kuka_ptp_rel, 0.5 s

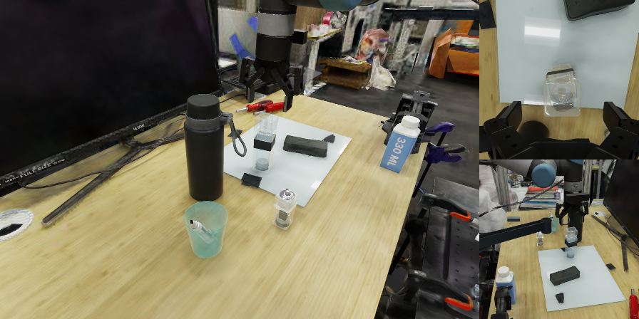R joints -192 -73 98 -115 -90 74, 592 15 187, 0 0 -100, -100 -7 0, 85. Camera 303 581 450, 45 -70 -56, -83 -56 4

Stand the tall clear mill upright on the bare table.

PTP_REL {A1 -0.04, A2 2.65, A3 3.97, A4 -7.09, A5 0.03, A6 -1.03}
GRIP(84.6)
